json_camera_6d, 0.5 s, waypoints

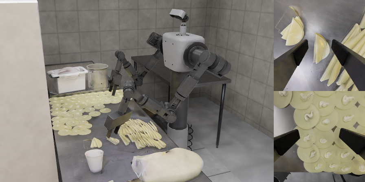R -210 10 2304, -27 94 23, -33 -31 89, 94. L -149 258 1656, -33 77 54, 64 -24 73, 56. Camera 862, 0 -94 -34
{"right": {"position": [-0.210, 0.010, 2.304], "rotation": [-0.906, -0.164, -0.391, -0.328, -0.312, 0.892], "gripper": 0.094}, "left": {"position": [-0.149, 0.258, 1.656], "rotation": [-0.698, -0.586, 0.411, 0.635, -0.243, 0.733], "gripper": 0.056}}

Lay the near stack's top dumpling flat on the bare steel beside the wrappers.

{"right": {"position": [-0.210, 0.009, 2.304], "rotation": [-0.906, -0.165, -0.391, -0.328, -0.312, 0.892], "gripper": 0.094}, "left": {"position": [-0.149, 0.292, 1.670], "rotation": [-0.697, -0.587, 0.413, 0.637, -0.241, 0.732], "gripper": 0.055}}
